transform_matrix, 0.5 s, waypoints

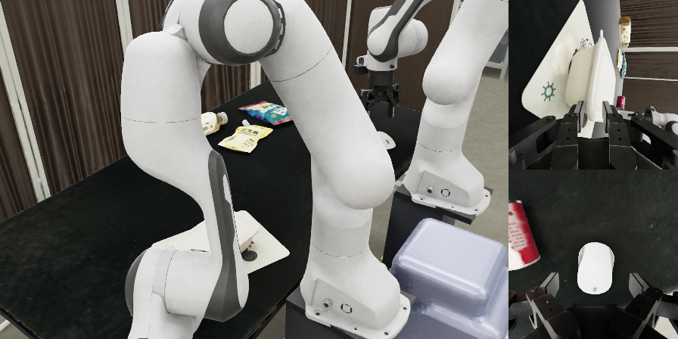R 245 -410 82, -12 8 -99, -44 -90 -2, 84. L 220 399 58, 46 -83 -32, 15 -28 95, 24. Camera -356 947 781, 54 -66 -53, -78 -63 0
right matrix: 0.890 -0.441 -0.118 0.245 -0.435 -0.897 0.076 -0.410 -0.139 -0.017 -0.990 0.082; gripper: 0.084
left matrix: 0.874 0.150 0.463 0.220 0.486 -0.280 -0.828 0.399 0.005 0.948 -0.317 0.058; gripper: 0.024

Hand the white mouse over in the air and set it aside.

right matrix: 0.860 -0.499 -0.109 0.240 -0.492 -0.866 0.084 -0.409 -0.137 -0.019 -0.990 0.022; gripper: 0.085
